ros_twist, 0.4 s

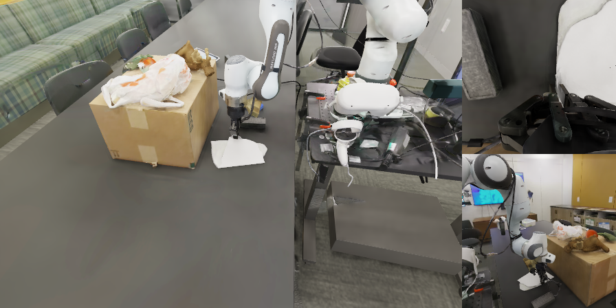R 497 145 30, 0 -1 -100, 2 100 -1, 9. Camera 317 1009 718, 17 -72 -67, -97 -22 -1

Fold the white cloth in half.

twist: {linear: {x: 0.000, y: 0.000, z: -0.001}, angular: {x: 0.00, y: 0.00, z: 0.00}}
gripper: {position: 0.037}
